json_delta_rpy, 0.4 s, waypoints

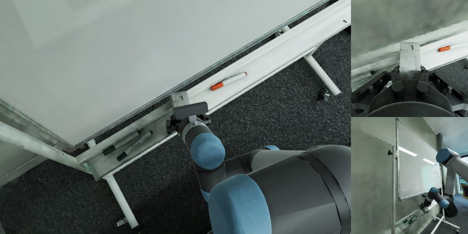R 571 -23 67, 54 -15 -82, -37 -93 -7, 53. Camera 366 154 1025, 22 -16 -96, -57 -82 0

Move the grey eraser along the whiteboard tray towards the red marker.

{"arm": {"position": {"x": 0.3, "y": -10.0, "z": -2.0}, "rotation": {"roll": -0.2, "pitch": 0.2, "yaw": 0.4}, "grip": 0.16}}
